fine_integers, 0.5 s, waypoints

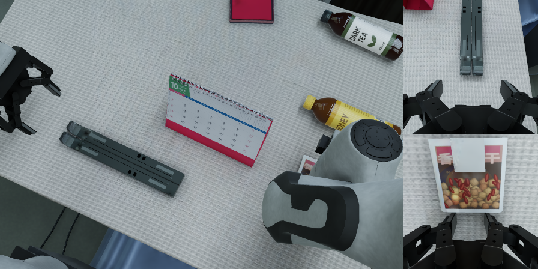R 366 -165 29, -10 0 -100, -1 -100 0, 42. L 312 397 98, -1 -46 -89, -100 3 0, 85. Camera 128 -34 885, 32 14 -94, 41 -91 0
36613,-16469,2905,-31371,192,1530,4183,31168,39678,9772,19272,-19825,4656,8492

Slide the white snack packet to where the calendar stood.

37900,-16598,2799,-31374,168,1537,4203,31168,39678,9776,19275,-19828,4664,8468
